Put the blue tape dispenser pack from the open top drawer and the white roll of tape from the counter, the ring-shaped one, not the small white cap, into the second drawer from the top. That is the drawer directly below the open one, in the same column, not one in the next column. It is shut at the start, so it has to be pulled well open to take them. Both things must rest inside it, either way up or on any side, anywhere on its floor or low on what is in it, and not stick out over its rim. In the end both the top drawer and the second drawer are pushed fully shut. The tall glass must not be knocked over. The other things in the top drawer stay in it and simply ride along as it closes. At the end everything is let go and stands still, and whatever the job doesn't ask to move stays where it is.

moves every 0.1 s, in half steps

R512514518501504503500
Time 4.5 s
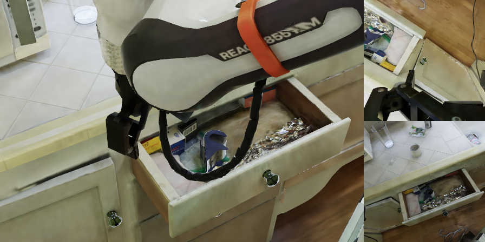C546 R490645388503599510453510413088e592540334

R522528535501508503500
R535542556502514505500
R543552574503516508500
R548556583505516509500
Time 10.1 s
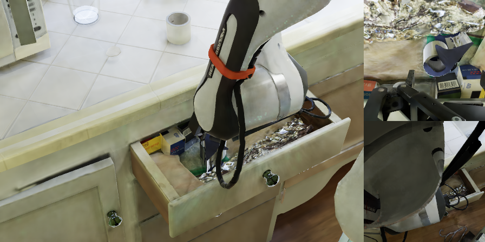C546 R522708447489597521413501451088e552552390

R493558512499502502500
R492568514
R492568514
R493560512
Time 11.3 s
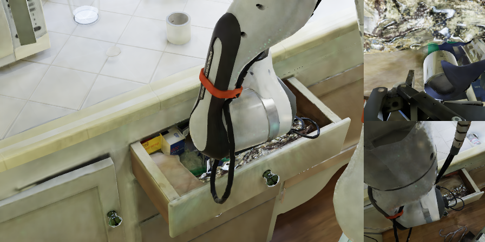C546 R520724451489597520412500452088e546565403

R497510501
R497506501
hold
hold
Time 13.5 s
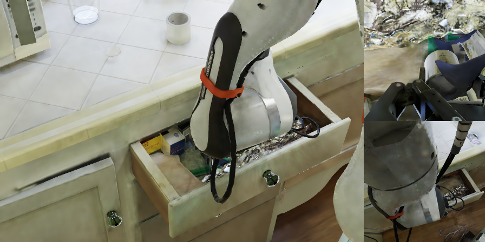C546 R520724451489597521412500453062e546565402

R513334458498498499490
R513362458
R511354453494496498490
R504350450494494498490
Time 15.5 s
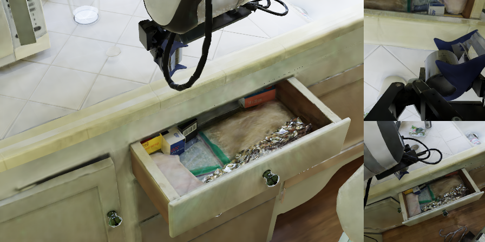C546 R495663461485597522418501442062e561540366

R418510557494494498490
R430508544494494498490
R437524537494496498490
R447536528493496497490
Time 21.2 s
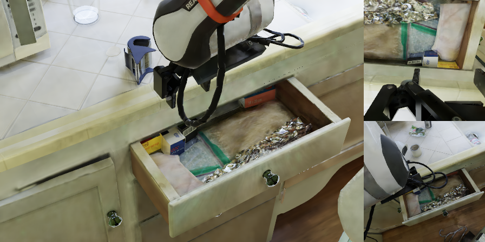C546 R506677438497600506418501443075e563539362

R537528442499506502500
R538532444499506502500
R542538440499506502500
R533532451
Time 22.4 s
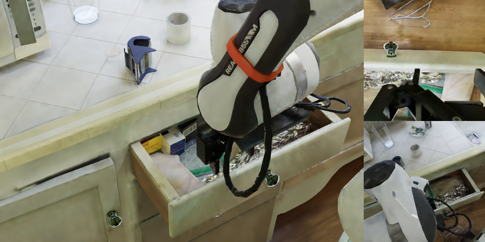C546 R526694413503600496415501447075e565538359

R529554473505506504500
R524568480507506505500
R520574482507504505500
R516590487508502506500
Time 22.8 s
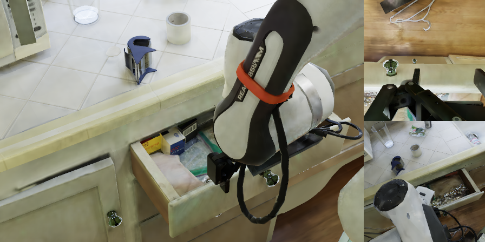C546 R531702408502600498414501449075e562540365

R508600497511502509500
R499586502510502508500
R486580518513500510500
R473574539518500510500
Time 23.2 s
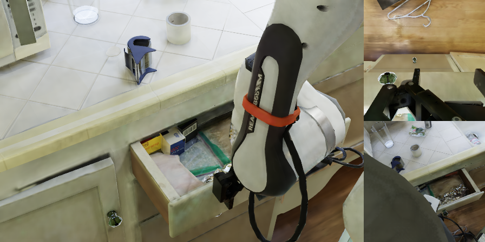C546 R532712407498600502414500450075e553546378

R459554561520500510500
R455540577520500510500
R450528590521500511500
R446518599523500512500
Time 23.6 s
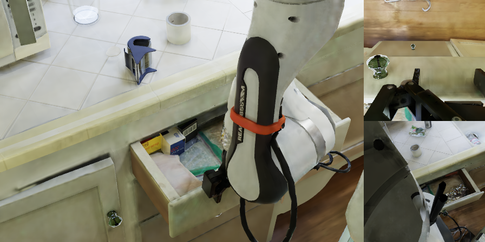C546 R527717415494599510414500449075e545552385

R453512587520500510500
R444508602523500512500
R438504613527502513500
R437504615526502515500
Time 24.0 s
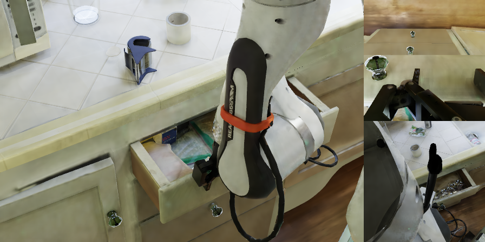C546 R521718424490598516414500449075e542556388

R435504620528500516500e466548540
R434504622528500516500
R436504616529500514500
R439504615527498513500
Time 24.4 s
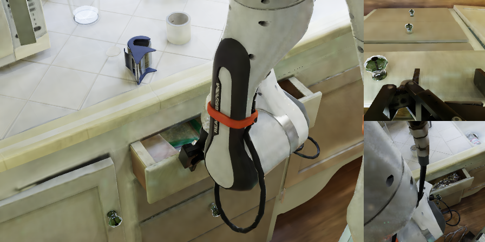C546 R515718435486596524413499451075e539559391

R443504606525498513500
R449504596521496511500
R456504584520496508500
R464504572518496508500
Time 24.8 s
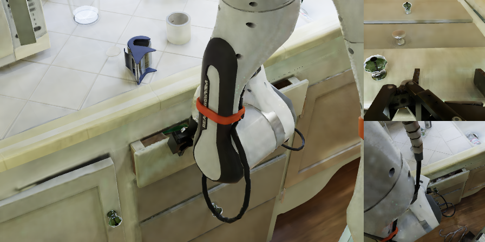C546 R509718446482594530413499451075e536563394

R469504563515496506500
R473504554513496505500
R477502549511496505500
R478502547510496502500
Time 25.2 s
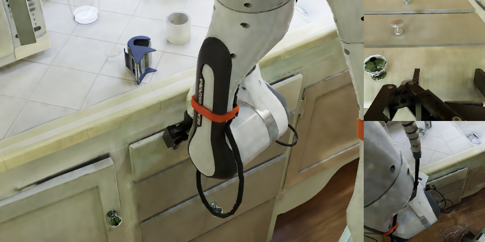C546 R506718451481592533413499451075e535565396

R479502545508496501500
R479502545508496501500
R482504542508496501500
R482502542508496501500
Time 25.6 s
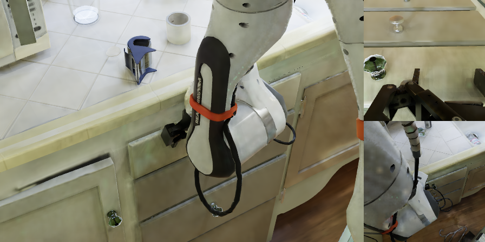C546 R505718452481592533413500451075e535565396

R482502542507496503500
R482502542507498503500
R482502542507498503500
R482502542507498503500
R482502542507498503500
R482502542507498503500
R482502542507498503500
R493502523505498498500
R506504502504498495500
R522508479502498490500
R539510453500496485500
R552512433499496482500
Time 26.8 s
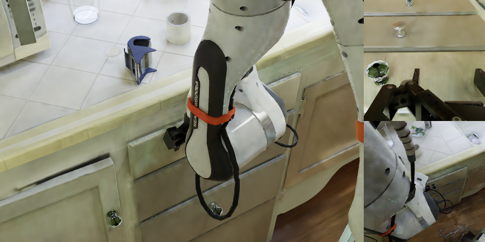C546 R508719449484593533413502452076e533566394

R562530439500496478500
R566544456503496477500
R567554474506494476500
R564570498510494476500
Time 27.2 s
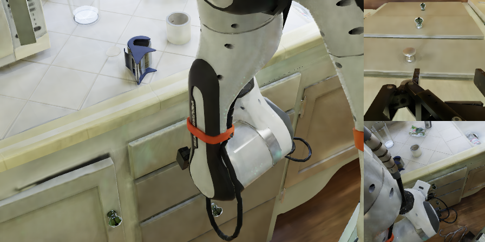C546 R516725440494595530413509452076e527568391

R560582518514494476500
R553590535516492476500
R534572538516492483500
R532574544518490484500
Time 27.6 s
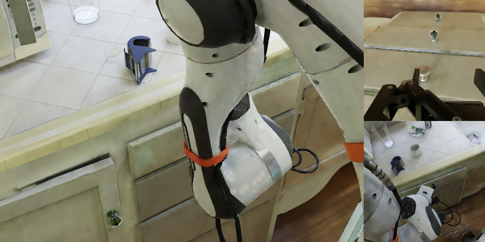C546 R524735441503595532414519453076e518579392

R534576549518490484500
R539584553519490480500
R529566545518490484500
R514558556520490489500
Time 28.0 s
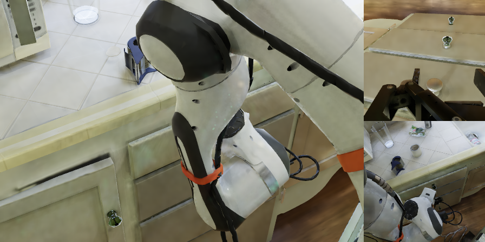C546 R529745444510593536416527454076e512590392

R500548563520488493500
R496540568519488495500
R496536568519488497500
R497532559517490496500
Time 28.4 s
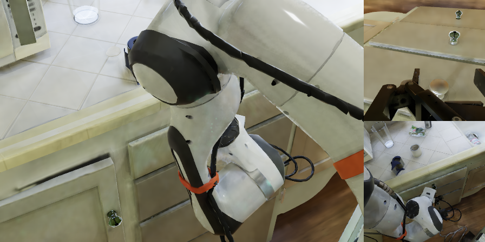C546 R528750451511591540417531454076e509599392

R496524552516490498500e478562491
R494518545513490499500
R490512539513490501500
R489510532512490503500
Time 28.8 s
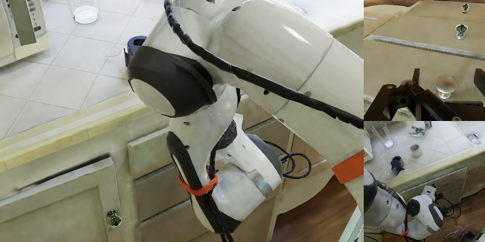C546 R528752456512589543418533454076e508603392

R487510531512490503500
R488510530512490503500
R490510524510492502500
R492508518508492501500
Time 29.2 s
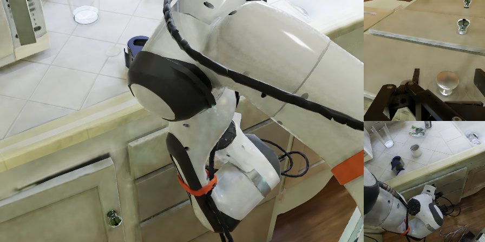C546 R527753458511588545418534454076e507605393

R494506515508492501500
R495506513507492503500
R495504511506492502500
R495504511506492502500e489524491
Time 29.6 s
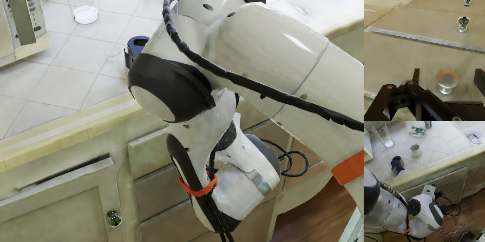C546 R527753459510588546418534453076e507606392

R497506507506494500500e489522489
R500504506
R497504501
hold
